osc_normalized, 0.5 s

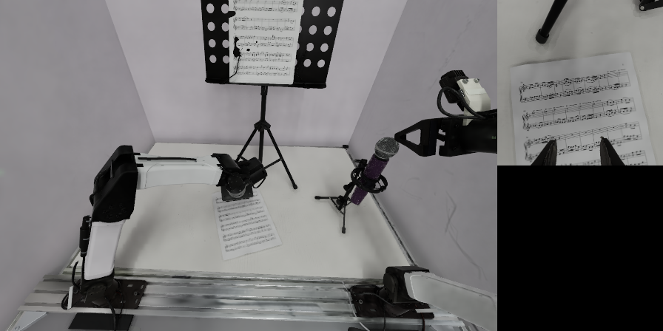R 196 -357 442, 83 23 -51, -26 96 0, 84. L 311 47 106, 55 3 -83, 16 -99 7, 38. Camera -178 1 665, 76 1 -65, 3 -100 1

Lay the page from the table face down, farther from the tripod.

[0.000, 0.000, 0.000, 0.000, 0.000, 0.000, -0.80, 0.047, -0.348, -0.096, -0.002, -0.003, 0.013, 0.10]
